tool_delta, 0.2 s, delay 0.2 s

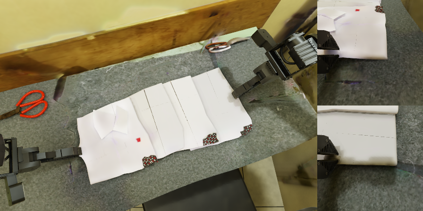R 296 686 264, -38 91 -17, 82 41 39, 9. L -283 682 49, 68 71 21, -68 71 -20, 9. Camera 718, 0 95 30, 100 0 0

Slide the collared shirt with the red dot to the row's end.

R503487508501500500491 L500500500500500500491
